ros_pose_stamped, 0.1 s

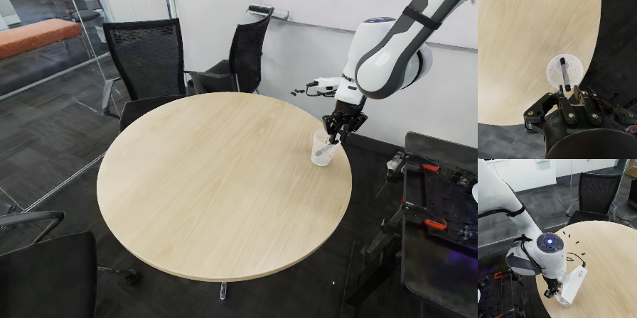R 410 -93 133, -1 3 -100, -81 -59 -1, 33. Camera 433 590 636, 31 -64 -70, -90 -44 1
pose: {position: {x: 0.4097, y: -0.0934, z: 0.1325}, orientation: {x: -0.892, y: 0.452, z: 0.013, w: 0.010}}
gripper: {position: 0.0331}

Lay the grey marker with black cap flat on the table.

pose: {position: {x: 0.4113, y: -0.0952, z: 0.1273}, orientation: {x: -0.892, y: 0.452, z: 0.013, w: 0.006}}
gripper: {position: 0.0305}
